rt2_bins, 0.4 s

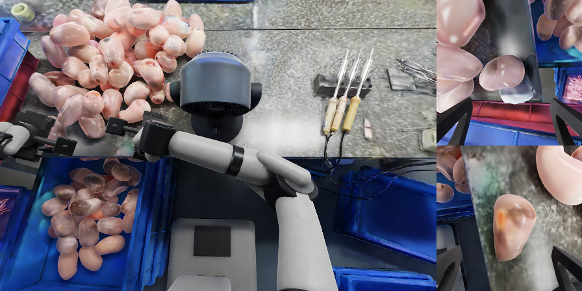R 429 171 106, 25 43 -87, 96 -20 18, 89. L 406 449 160, 26 32 -91, -95 27 -17, 75. Camera 201 -62 705, 33 3 -94, 2 -100 -2

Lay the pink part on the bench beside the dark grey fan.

0 133 132 129 130 127 125 2 127 134 129 128 128 128 40
